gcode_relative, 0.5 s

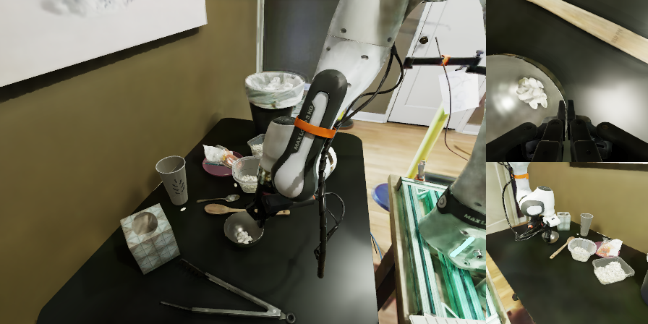R 482 101 53, 11 14 -98, -70 -69 -18, 5. Camera 328 551 645, 34 -73 -60, -92 -40 -3

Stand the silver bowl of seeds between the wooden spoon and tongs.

G91 G1 X0.0 Y0.0 Z0.0 A0.0 B0.0 C0.0 S0.2
